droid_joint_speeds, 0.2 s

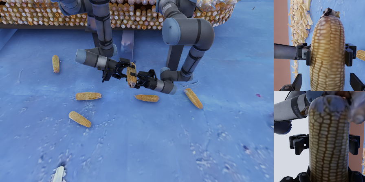R joints -269 -173 -109 7 -26 185, -456 61 368, -5 90 44, -2 44 -90, 57. L joints 110 -148 -128 37 149 35, -414 49 363, 5 -90 -44, -2 44 -90, 88. Camera -1083 25 1047, 61 -1 -79, 0 -100 1

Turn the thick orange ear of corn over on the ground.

[0.00, 0.00, 0.00, 0.00, 0.00, 0.00, 0.81, -0.01, 0.00, 0.00, -0.01, 0.00, -0.01, 0.00]
